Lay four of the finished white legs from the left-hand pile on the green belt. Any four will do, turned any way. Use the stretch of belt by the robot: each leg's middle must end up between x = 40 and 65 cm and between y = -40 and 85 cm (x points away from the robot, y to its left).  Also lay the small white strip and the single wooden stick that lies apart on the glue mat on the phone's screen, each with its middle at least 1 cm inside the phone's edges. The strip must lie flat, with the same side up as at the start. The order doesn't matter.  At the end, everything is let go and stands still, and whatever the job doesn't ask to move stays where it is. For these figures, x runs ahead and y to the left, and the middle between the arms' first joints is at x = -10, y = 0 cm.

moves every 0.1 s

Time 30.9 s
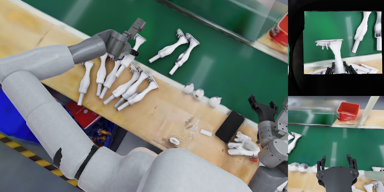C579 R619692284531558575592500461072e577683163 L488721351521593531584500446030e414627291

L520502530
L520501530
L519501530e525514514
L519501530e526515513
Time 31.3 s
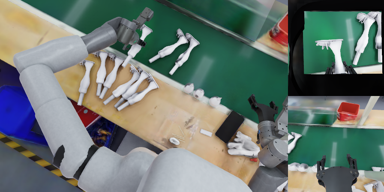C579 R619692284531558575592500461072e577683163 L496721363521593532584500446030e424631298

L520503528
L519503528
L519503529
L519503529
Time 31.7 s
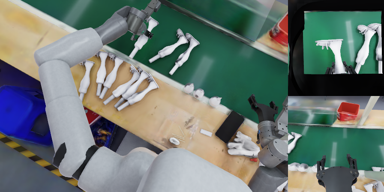C579 R619692284531558575592500461072e577683163 L505722374521593531584499446030e436635303

L517511527
L515517525
L509523516
L504523510
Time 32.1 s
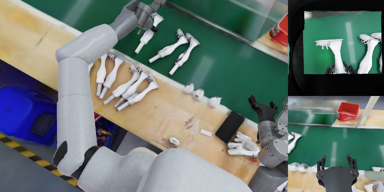C579 R619692284531558575592500461072e577683163 L511728382522592532584499446030e449638306

L501523505
L500515502
L500512500
L499512500
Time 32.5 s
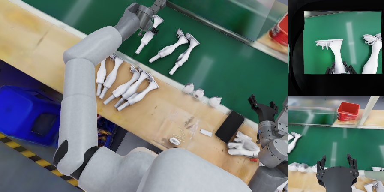C579 R619692284531558575592500461072e577683163 L511734384521592532584499446030e453640305

L499513499
L499511499
L499510499
L499510499
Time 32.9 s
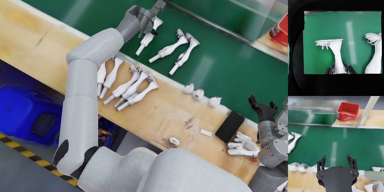C579 R619692284531558575592500461072e577683163 L511737384521593532584499446030e455642305

L499510499
L499509499
L499506499500500500518
L499504500500500500518
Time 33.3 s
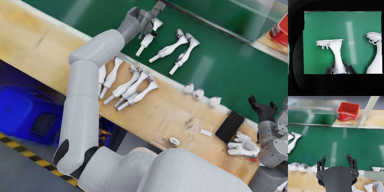C579 R619692284531558575592500461072e577683163 L511739384521592532584499446037e456643305

L499503500500500500515
L499503499
L500502498
L500502499
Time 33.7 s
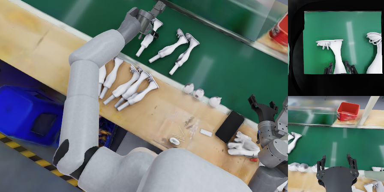C579 R619692284531558575592500461072e577683163 L511740384521592532584499446046e456643305

hold
hold
hold
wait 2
L500486500
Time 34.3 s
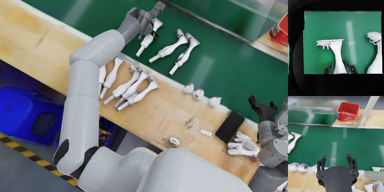C579 R619692284531558575592500461072e577683163 L511740383521593531584499446046e455642305

L500471500
L499461500
L498461497
L490469489501499499500
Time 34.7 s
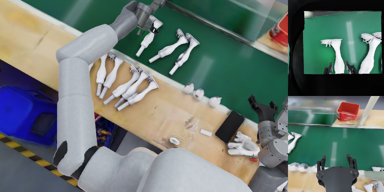C579 R619692284531558575592500461072e577683163 L509727381521593532585499447046e447637305

L485475482
L480486477501499500500
L478494474501499499500
L476499472500498499500
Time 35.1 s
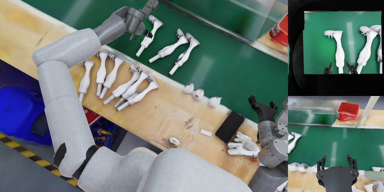C579 R619692284531558575592500461072e577683163 L500722373521592533586499449046e432634301

L475499472
L477499473501499500500
L477499473501498500500e469499480
L476500472501498500500e471498479
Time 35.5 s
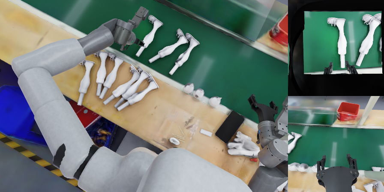C579 R619692284531558575592500461072e577683163 L491721362520591535587500451046e419632294

L477500472501498499500
L476500472
L476499472500498500500
L475500472
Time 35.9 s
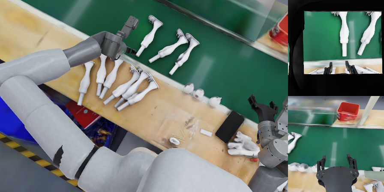C579 R619692284531558575592500461072e577683163 L481721351520591537589499454046e408628286

L475500472500498500500
L475500472501498500500
L476500471501498500500
L478501473
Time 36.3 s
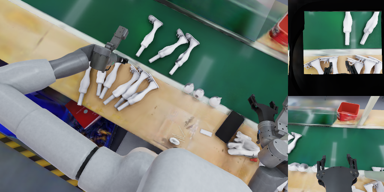C579 R619692284531558575592500461072e577683163 L471721341519590539590500457046e401622278

L481501477500499500500
L485500482
L491500489
L493500492500499500500
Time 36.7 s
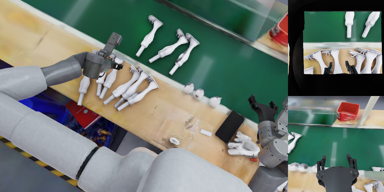C579 R619692284531558575592500461072e577683163 L466721335519590539591500458046e398617273

L493500491
L492500490
L494500492
L495500494
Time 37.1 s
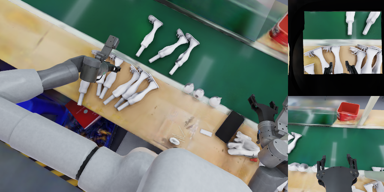C579 R619692284531558575592500461072e577683163 L463721332518590539591500458046e396615271

L495500494500499499500
L495499494
L494500493
L497500496
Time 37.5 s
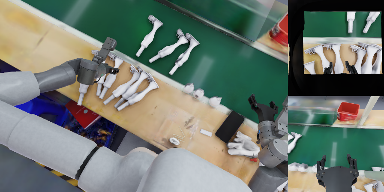C579 R619692284531558575592500461072e577683163 L461721330519590540591499459046e395613269

L499500498
hold
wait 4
L500509500
L500519500
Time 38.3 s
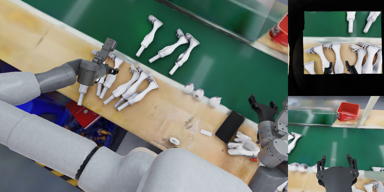C579 R619692284531558575592500461072e577683163 L461723330519590540591499459046e396614270

L499526499
L499528499
L499528498
L499526498
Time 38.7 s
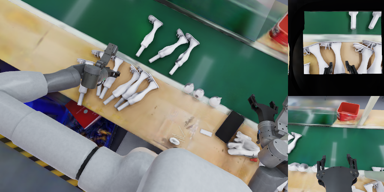C579 R619692284531558575592500461072e577683163 L461733329519590540591499459046e398619274

L499522499
L499518499
L499510500500500500460
L499504500500500501460
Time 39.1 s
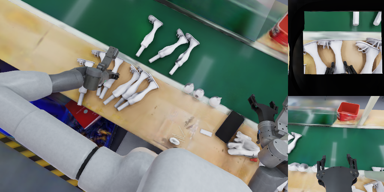C579 R619692284531558575592500461072e577683163 L461739329519590540591499459032e400622276

L499501500500500500467
L500501500500500500471
L500501500500500500471
L499501500500500500471
L499492500
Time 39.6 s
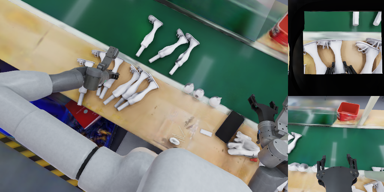C579 R619692284531558575592500461072e577683163 L461739329519590540591499459030e399621276

L499483500
L501470502
L503462503
L503459503
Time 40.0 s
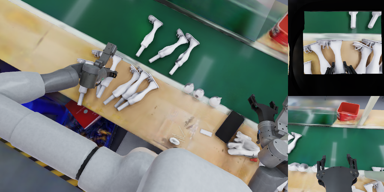C579 R619692284531558575592500461072e577683163 L460728328518590539591499459030e397616272

L503458503
L503474504
L503489504
L502498501
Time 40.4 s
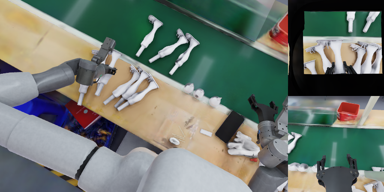C579 R619692284531558575592500461072e577683163 L461720329519590540591499459030e395612268

L502498501
L501498501
L501498501
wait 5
L505500512
L510501523
L513501533
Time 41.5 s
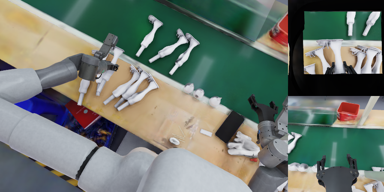C579 R619692284531558575592500461072e577683163 L463720335519590539591499459030e397615271

L514501534
L514501535
L514501535501501500490
L514501535
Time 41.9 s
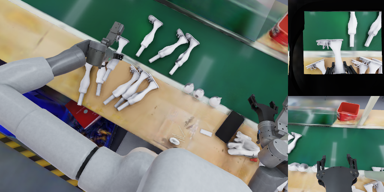C579 R619692284531558575592500461072e577683163 L469720348519590539591499458030e402622279

L515500534
L515500534
L514501535
L514501535
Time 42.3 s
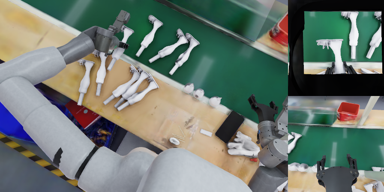C579 R619692284531558575592500461072e577683163 L475721361519590539591499458030e409629287

L514501534
L515501534500501500490
L515501534e524518515
L514500534e526518515
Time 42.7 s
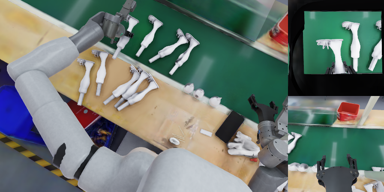C579 R619692284531558575592500461072e577683163 L481721375519590540590500456030e419634294

L514503532
L513504532
L514502534
L513509531
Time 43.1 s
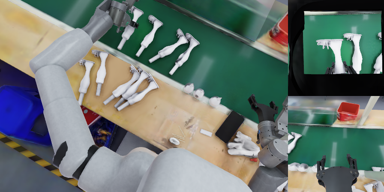C579 R619692284531558575592500461072e577683163 L487723388520590539590499456030e432638300

L512515529
L507522519500500500490
L503523512
L500522507
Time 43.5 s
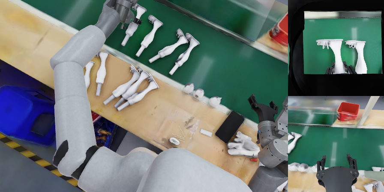C579 R619692284531558575592500461072e577683163 L490730396520590540590499456030e444641303

L500514503
L499512500
L499513500
L500514498
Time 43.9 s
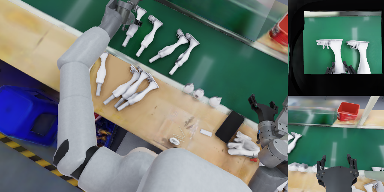C579 R619692284531558575592500461072e577683163 L490734396520590540590499456030e448643304

L499512499
L499510499
L499510499
L499510499
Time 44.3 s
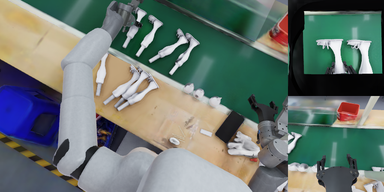C579 R619692284531558575592500461072e577683163 L490738396520590540590499456030e450644303

L499510499
L499507499500500500516
L499504499500501500516
L499502499500501501513
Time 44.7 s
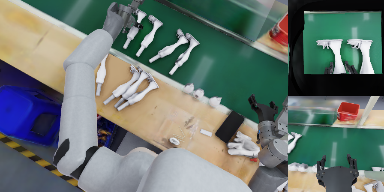C579 R619692284531558575592500461072e577683163 L491739396521590539590499456043e452645303

L499502499
hold
hold
hold
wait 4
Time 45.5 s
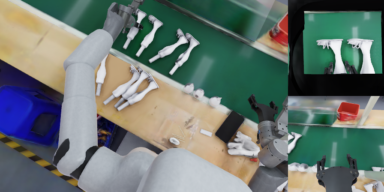C579 R619692284531558575592500461072e578682163 L490740396520590540590500456044e451645303

R494505496496494501460 L499488500
R487510491493487502460 L499476500
R488510489492486502473 L500465503500499499528
R490512489492488501492 L502461503500500498528
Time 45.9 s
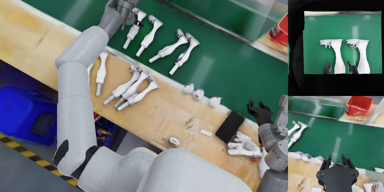C579 R614696281517566573597500477033e586678159 L490731395519590538590500456062e446642304

R493509492494490500500e532479488 L503467503501500499517
R491509492493489500500e535475489 L501467503
R491510490492488499500 L502464501
R491509492493490500500 L501466503
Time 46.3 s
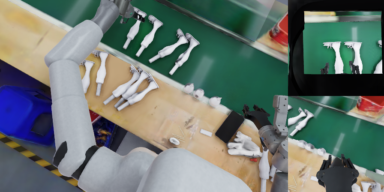C579 R609700277505573568600500493033e599668155 L490718396519590539590500456072e441637304

R489511491492488500500 L502481503
R485513489491484500500e538463499 L501493502
R486514488490483498500e540458502 L500498501
R488514487490483497500 L500498501
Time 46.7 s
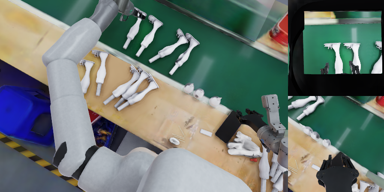C579 R602705273490581558599500516033e612656155 L490715396519590539590500456072e440636304

R486513488490483497500 L500498501
R487513488490484496500 L500498501
R486512489491484496500
R485512489491483496500e516480519
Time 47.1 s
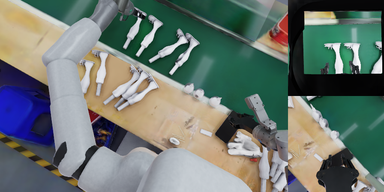C579 R595711268482589542592500539033e619648161 L490715396519590539590500456072e440636304

R485512489491483495500e514483520
R487512489492483494500
R485512489492484494500
R484512489492484494500
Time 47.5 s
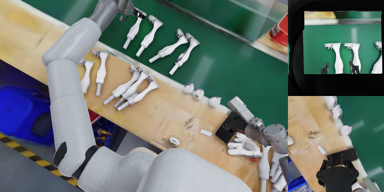C579 R589716262481595526580499561033e624643169 L490715396519590539590500456072e440636304

R484512489492483494500 Le499494501
R484512490493483494500 Le499493501
R484512490494483493500
R484513489494483492500
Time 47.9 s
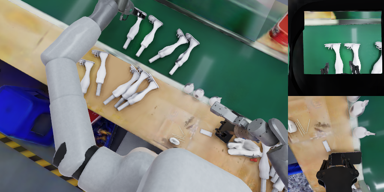C579 R583722257487598511563499578033e625642179 L490715396519590539590500456072e440634304

R489507494496490496500
R490505494497491496500
R491507493497490495500
R488508492497489496500
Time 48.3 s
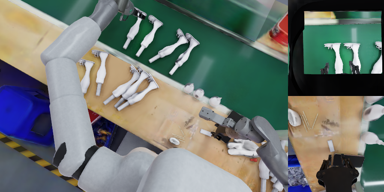C579 R579725255492600505550500586033e625641185 L490715396519590539590500456072e440634304

R494504496498494497500
R494503497498495497500
R495504497499495497500
R494505496499494498500
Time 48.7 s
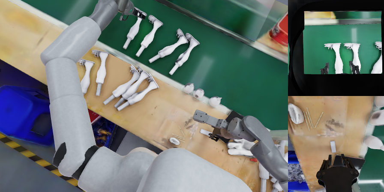C579 R577727253496600502544500590033e625641190 L490715396519590539590500456072e440634304

R495504496499494497500e501493512
R494504496498495497500e500492514
R496503497499495497500 Le499494501
R497502498499496498500 Le499494501
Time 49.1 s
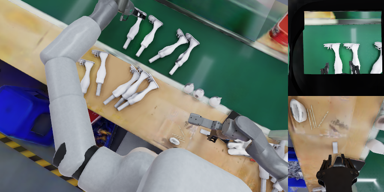C579 R575728252499600500537500593033e625639194 L490715396520590539590499456072e440633305

R498501498
hold
L500501498
L500501498
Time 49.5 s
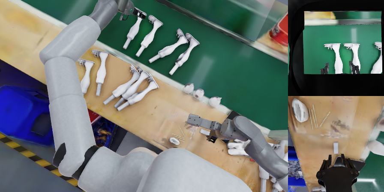C579 R575728251500600500536500593033e625639195 L490715396520590539590499456072e440633305

hold
hold
hold
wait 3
R500511500
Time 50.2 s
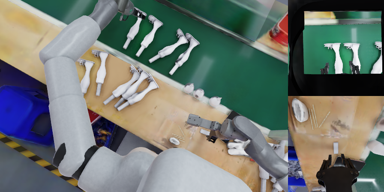C579 R575729252500600500536500593033e624640195 L490715396520590539590500456072e440633305

R500522500500501500500
R500529498
R500530497500501500500
R500519498
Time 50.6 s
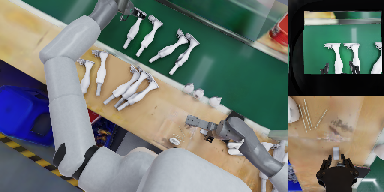C579 R575739251501600500537500593033e623645194 L490715396520590539590500456072e440633305

R498509498
R499506501
R500505501
R500503501
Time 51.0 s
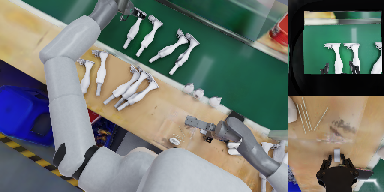C579 R575742251501600500537500593033e622646194 L490715396520590539590500456072e440633305

R499502501500500501495
R499503501500500501495
R500502500500501500490
R499502499500500500490
